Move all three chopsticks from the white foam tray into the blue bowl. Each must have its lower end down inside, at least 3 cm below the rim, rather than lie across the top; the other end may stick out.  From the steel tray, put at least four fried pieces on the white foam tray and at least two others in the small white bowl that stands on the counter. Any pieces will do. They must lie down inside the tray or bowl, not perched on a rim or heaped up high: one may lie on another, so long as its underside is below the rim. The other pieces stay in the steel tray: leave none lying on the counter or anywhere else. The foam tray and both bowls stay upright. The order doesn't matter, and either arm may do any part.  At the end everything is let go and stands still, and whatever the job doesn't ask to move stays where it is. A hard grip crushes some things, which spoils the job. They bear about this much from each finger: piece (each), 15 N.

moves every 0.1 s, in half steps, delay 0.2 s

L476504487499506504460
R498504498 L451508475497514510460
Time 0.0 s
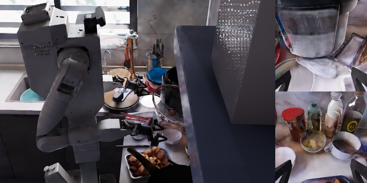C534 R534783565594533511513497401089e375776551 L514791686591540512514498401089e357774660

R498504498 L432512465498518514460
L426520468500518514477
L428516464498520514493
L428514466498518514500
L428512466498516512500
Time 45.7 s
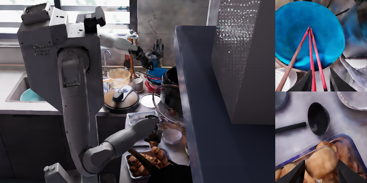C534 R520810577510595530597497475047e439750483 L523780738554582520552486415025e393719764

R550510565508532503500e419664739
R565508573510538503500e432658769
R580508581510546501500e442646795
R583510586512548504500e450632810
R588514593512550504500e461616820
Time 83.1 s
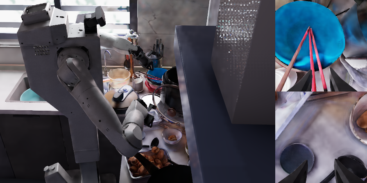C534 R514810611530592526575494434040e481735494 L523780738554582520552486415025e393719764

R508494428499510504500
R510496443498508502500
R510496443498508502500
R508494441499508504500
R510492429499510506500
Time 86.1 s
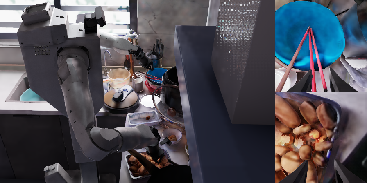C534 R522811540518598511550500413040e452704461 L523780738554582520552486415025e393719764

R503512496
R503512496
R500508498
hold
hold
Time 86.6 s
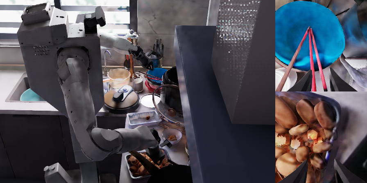C534 R522813539518598511549500413040e452705461 L523780738554582520552486415025e393719764

hold
R500506502
R501512504
R501512504
R501512504
R502514502
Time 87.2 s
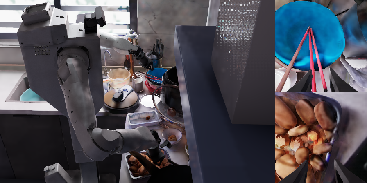C534 R522814540518598511549500413040e453706462 L523780738554582520552486415025e393719764

R502516500
R500516502
R501514504
R504516503
R504516503
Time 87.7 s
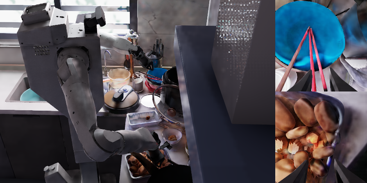C534 R522818540518598511549500413040e454708463 L523780738554582520552486415025e393719764

R502516502
R502514502
R502514502
R502516502
R502516502
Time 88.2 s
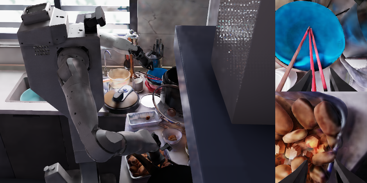C534 R523821541518598511549500413040e456710464 L523780738554582520552486415025e393719764

R502516502
R504516503
R502512500
R500506500500500500488
R500502500500500500488
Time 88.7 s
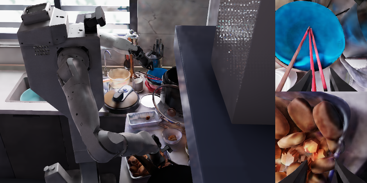C534 R524825541519598511549500413040e457712465 L523780738554582520552486415025e393719764

R500500500500502500493
hold
hold
hold
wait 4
R502492500
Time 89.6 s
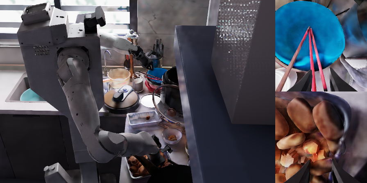C534 R524825541519598511549500413031e457712465 L523780738554582520552486415025e393719764

R502482502
R504468501
R506456503
R509436525502496498500
R505422551501492496500
R498446574503486494500
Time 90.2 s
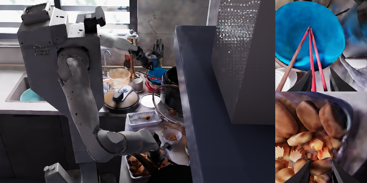C534 R523820543518598511549501413031e457711465 L523780738554582520552486415025e393719764

R495476582505484493500
R493492582503484494500
R491498549500490498500
R493498552503488496500
R494498560501484494500
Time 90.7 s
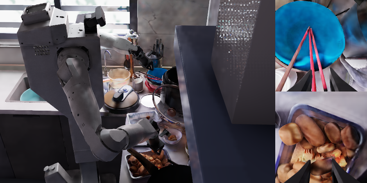C534 R523811559521597515557500418031e461712467 L523780738554582520552486415025e393719764

R490498571501484494500
R491498555503488496500
R490498559503488496500
R494498562501486494500
R494498572501482492500
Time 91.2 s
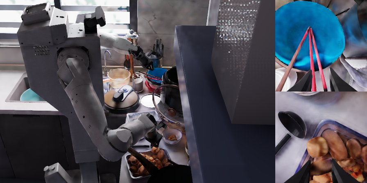C534 R521811573523596518565499424031e467718473 L523780738554582520552486415025e393719764

R493498556503488496500
R491496555503488496500
R494498560501486494500
R492498572501484494500
R493496556503488496500
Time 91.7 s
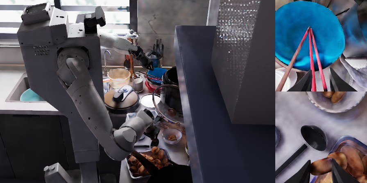C534 R520811586525594521573496431031e472723479 L523780738554582520552486415025e393719764

R497496554503488494500
R498498556501486494500
R495498570501484494500
R497496556503490496500
R497496554503490494500
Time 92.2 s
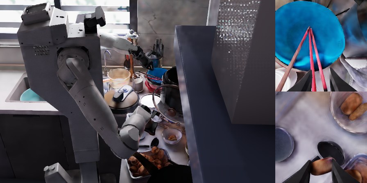C534 R517812600526593525580494440031e478728486 L523780738554582520552486415025e393719764

R496498558501486494500
R497500570499484492500
R499494554501488494500
R497494556503488494500
R498498558501486494500
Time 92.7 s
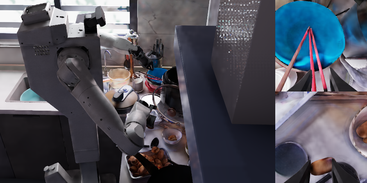C534 R516811616527592530585491449031e484734496 L523780738554582520552486415025e393719764

R497500570501484494500
R495494554503488496500
R495492554503488494500
R496498558501488494500
R497500570499484494500
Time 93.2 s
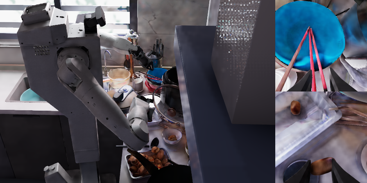C534 R514811630528590535590489458031e490738507 L523780738554582520552486415025e393719764

R495494556501488496500
R495500554503490496500
R498512548501492494500
R502516549501492494500
R496508548503492496500
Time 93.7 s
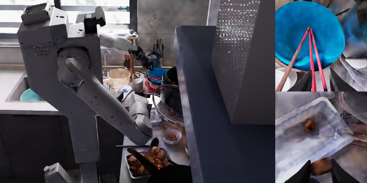C534 R512812643527589537593485466031e494740517 L523780738554582520552486415025e393719764

R497502534502494498500
R501508520
R504514515
R505516511
R503512510
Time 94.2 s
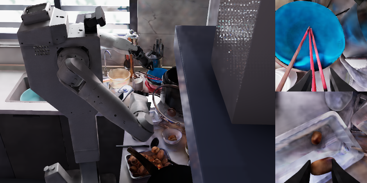C534 R511814652527588539594484470031e496742525 L523780738554582520552486415025e393719764

R499512510500498498500
R497508510
R499510508
R503510508
R501508506
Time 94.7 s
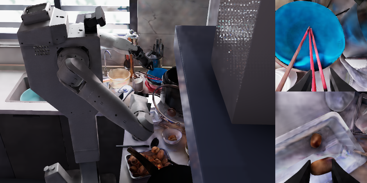C534 R512817653528588539594483470031e496743527 L523780738554582520552486415025e393719764

R497504504
hold
hold
hold
R504512501
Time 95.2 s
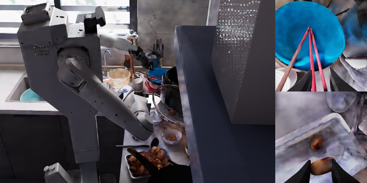C534 R512819654528588539594483470031e496744528 L523780738554582520552486415025e393719764

R504526503
R504534503
R501532504
R499526504e481524506
R502520502e479526503
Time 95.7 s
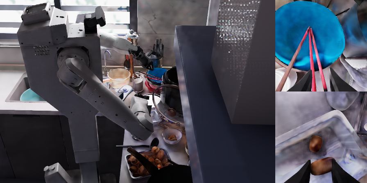C534 R513824654529588539594482470031e496745529 L523780738554582520552486415025e393719764

R496522497
R494522497
R500516500
R502508502
R500508502e486516502
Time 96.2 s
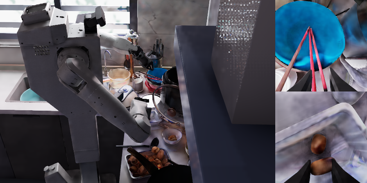C534 R512829654528588539594483470031e492749530 L523780738554582520552486415025e393719764

R500510502e484518502
R494512497498500502511
R494508497498500502511
R500500500498500500507
hold
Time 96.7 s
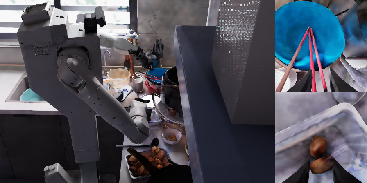C534 R513831655528587539594483470037e491751530 L523780738554582520552486415025e393719764

hold
hold
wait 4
R500492500
R500484500
R498460498
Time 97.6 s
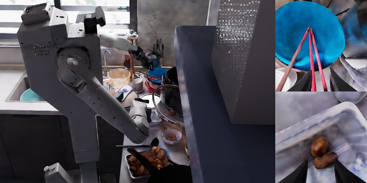C534 R512831655528588538594482471040e491751530 L523780738554582520552486415025e393719764

R496434499
R498412482502502500500
R501406460500508502500
R501440436497514506493
R500478423497516508493e496470437
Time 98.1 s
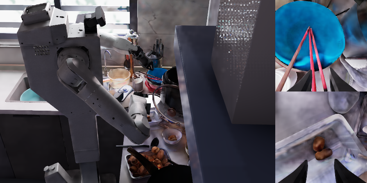C534 R511817654528588538594483470040e491749527 L523780738554582520552486415025e393719764

R491502416497516510495e499464435
R499498415497516508500
R518484424500520502500
R508492424499520506500
R494502451499512506500e499470464
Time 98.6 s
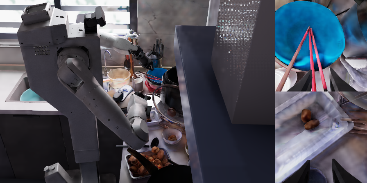C534 R512811636528591532590487457033e489743513 L523780738554582520552486415025e393719764

R491504448499510508500e503466464
R506490440497514506500
R518480430500518502500
R505498446497512504500
R502502444497512506500
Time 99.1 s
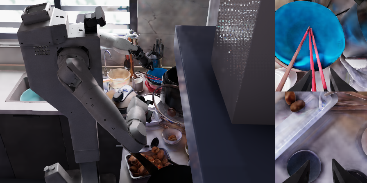C534 R512810622527592527584491447033e486738502 L523780738554582520552486415025e393719764

R496496441499516508500e484470457
R498494427499518508500e479462449
R508496443498512502500
R509496445498514502500
R502494440499516506500
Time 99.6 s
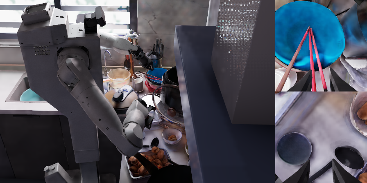C534 R512810606524595522577494437033e481732492 L523780738554582520552486415025e393719764

R501492430499518508500
R503498444497512506500
R501498446497512504500
R500496441499516506500
R500494427499518508500
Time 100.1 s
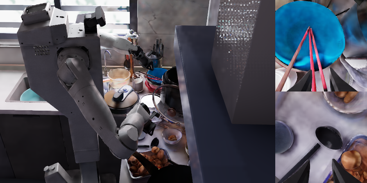C534 R514809592523596516570496428033e475725482 L523780738554582520552486415025e393719764

R503498444497512504500
R503496446497514504500
R500496441499516506500
R500494427499518508500
R502496444497512504500
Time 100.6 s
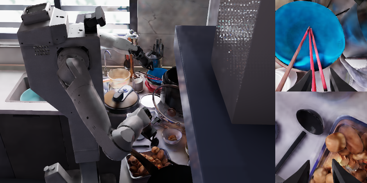C534 R514808579520597513561498421033e469720475 L523780738554582520552486415025e393719764

R503496446497512504500
R502496442499516506500
R502494428499520506500
R503496444497514504500
R503502448497512504500
